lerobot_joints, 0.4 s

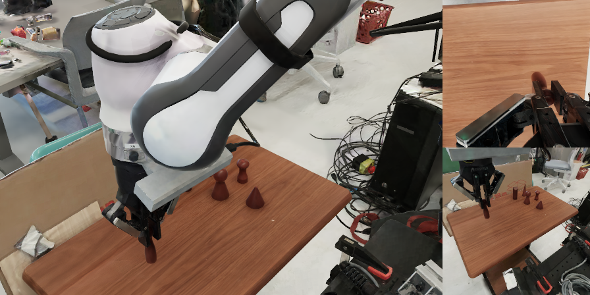R joints -10 18 31 -125 -16 140 32, 523 203 159, 0 0 -100, -1 100 0, 17. Camera 74 507 703, 57 -58 -58, -72 -70 0
{"j1.pos": -9.9, "j2.pos": 17.9, "j3.pos": 31.2, "j4.pos": -124.7, "j5.pos": -15.5, "j6.pos": 139.6, "j7.pos": 31.7, "grip.pos": 19}

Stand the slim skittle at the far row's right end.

{"j1.pos": -10.0, "j2.pos": 18.0, "j3.pos": 31.3, "j4.pos": -124.2, "j5.pos": -15.4, "j6.pos": 139.3, "j7.pos": 31.6, "grip.pos": 0}
